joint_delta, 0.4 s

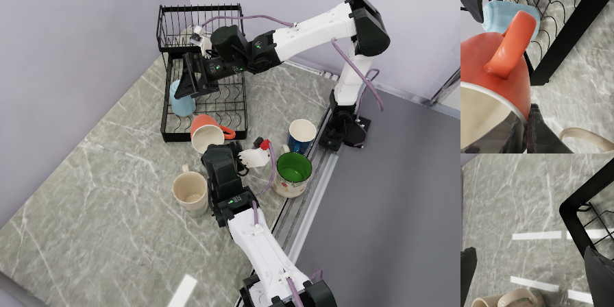R joints 26 93 66 1 2 51, 421 -60 220, 82 39 -42, -1 -72 -69, 86. L joints -38 64 36 4 21 74, 268 55 200, 43 -82 -39, -54 11 -83, 7. Camera 32 390 862, 25 -44 -86, -88 -47 -1

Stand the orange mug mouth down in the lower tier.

R452457375763100789501 L717546397918829664493
